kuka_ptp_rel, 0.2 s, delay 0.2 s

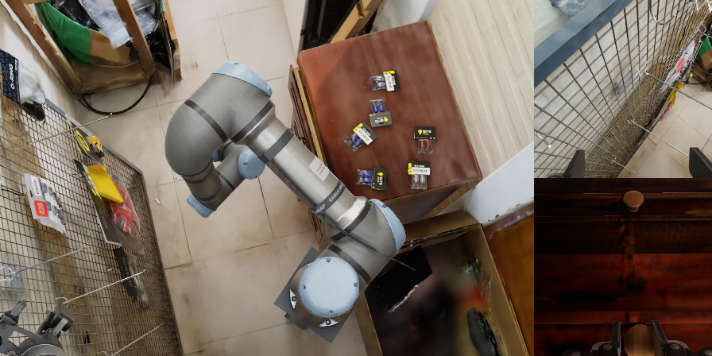R joints -98 -162 -112 -36 46 -40, 278 -595 -114, -56 -62 -55, 74 -67 0, 29. L joints -77 -54 -111 -77 83 12, 374 143 613, 48 -2 -88, -2 -100 1, 87. Camera 42 -67 1764, 14 -20 -97, -83 -56 0

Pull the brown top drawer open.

R: PTP_REL {A1 0.80, A2 0.12, A3 0.40, A4 -1.07, A5 0.54, A6 0.80}
R: GRIP(28.8)
